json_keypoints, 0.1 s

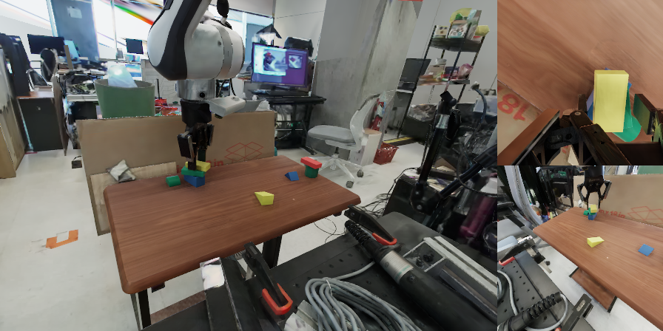R 681 117 61, -1 -1 -100, -68 74 0, 51. Camera 106 319 327, 77 -49 -40, -50 -86 8
{"arm": {"points": [682.1, 118.1, 180.8, 705.3, 91.3, 60.9, 657.4, 143.2, 60.8]}}

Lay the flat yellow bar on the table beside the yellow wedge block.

{"arm": {"points": [680.0, 114.5, 181.6, 689.1, 103.9, 61.5, 669.4, 125.9, 61.7]}}
